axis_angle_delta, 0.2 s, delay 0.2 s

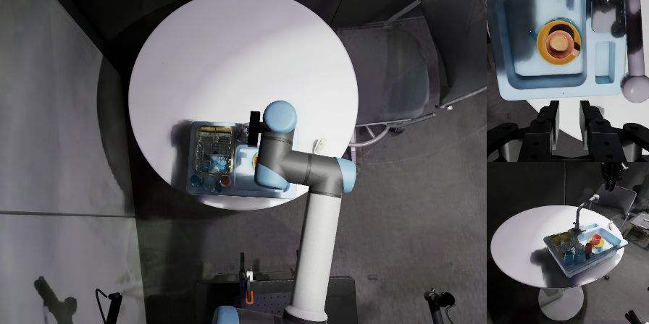R 637 -26 358, 0 -7 -100, 99 -15 1, 18. Camera 413 88 1475, 15 -1 -99, -5 -100 0

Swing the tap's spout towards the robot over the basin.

position: 6.0 -1.2 -2.4; rotation: 0.88 0.02 0.48 3.9
